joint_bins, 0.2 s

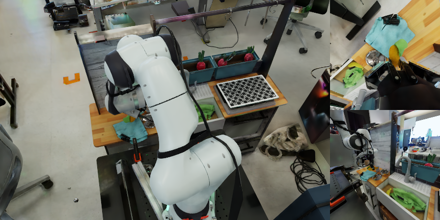R joints 17 50 -4 -115 10 172 41, 579 117 68, 12 0 -99, 58 81 7, 22. Camera -274 148 1166, 60 -14 -79, -22 -98 0

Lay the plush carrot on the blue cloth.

135 132 129 126 131 134 132 0
